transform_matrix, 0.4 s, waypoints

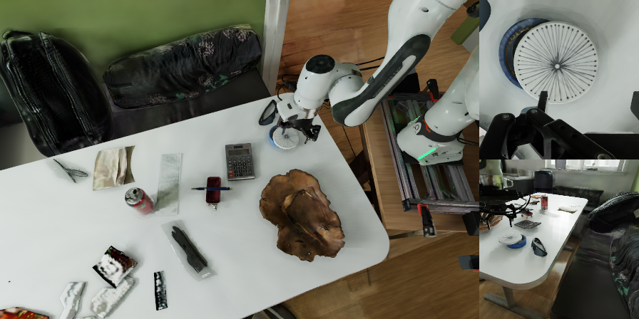R 453 9 81, 0 1 -100, -91 40 0, 86. Camera 630 518 878, 3 -45 -89, -100 -6 0
matrix: -0.404 -0.915 0.002 0.453 -0.914 0.404 0.014 0.009 -0.013 0.004 -1.000 0.081; gripper: 0.086

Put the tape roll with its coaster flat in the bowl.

matrix: -0.008 -1.000 -0.006 0.442 -1.000 0.008 -0.001 0.007 0.001 0.006 -1.000 0.092; gripper: 0.087
